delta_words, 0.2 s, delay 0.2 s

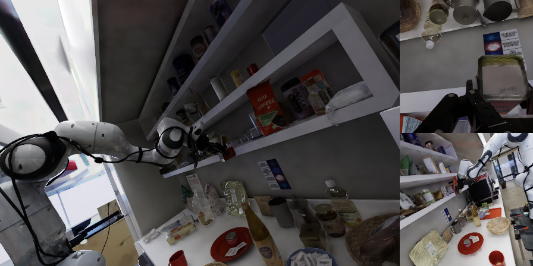R 110 71 788, 63 75 21, -31 -1 95, 45. Camera 557, 5 -10 99, 90 43 0

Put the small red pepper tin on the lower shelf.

R right 46 up 61 away 11 tipnear 1 ccw 3 close 39
